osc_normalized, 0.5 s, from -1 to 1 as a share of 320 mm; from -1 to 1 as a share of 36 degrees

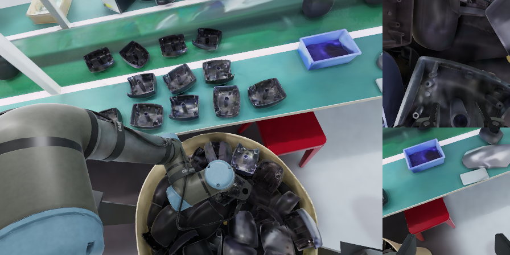R 373 -527 446, 51 3 -86, 1 -100 -4, 87. L 196 -40 -97, 3 -12 -99, -95 31 -7, 44. Camera 76 -7 766, 37 16 -91, 19 -98 -10

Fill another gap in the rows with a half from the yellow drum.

[0.000, 0.000, 0.000, 0.000, 0.000, 0.000, -0.99, 0.000, 0.001, 0.001, 0.000, 0.000, 0.000, 0.92]
